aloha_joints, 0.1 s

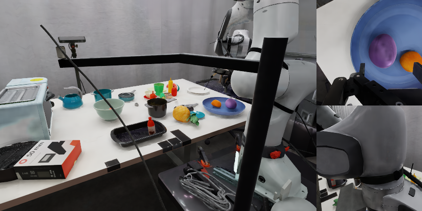R joints -20 16 -19 -123 9 139 -22, 443 -353 112, -1 0 -100, 38 93 0, 81. Camera -338 570 485, 82 -44 -38, -48 -88 0
[-0.341, 0.286, -0.337, -2.150, 0.157, 2.426, -0.384, 0.93]

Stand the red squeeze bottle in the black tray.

[-0.339, 0.289, -0.335, -2.147, 0.157, 2.426, -0.382, 0.90]
